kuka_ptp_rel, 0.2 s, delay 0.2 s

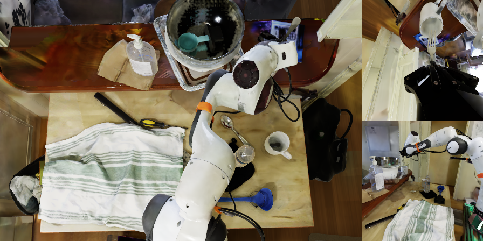R joints -5 34 -16 -72 -9 153 23, 850 -274 383, 64 -39 -66, 52 86 0, 6. Camera 283 -32 1445, 24 4 -97, 14 -99 0

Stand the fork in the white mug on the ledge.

PTP_REL {A1 0.36, A2 0.89, A3 -0.51, A4 -1.35, A5 -0.08, A6 2.14, A7 0.61}
GRIP(0.5)
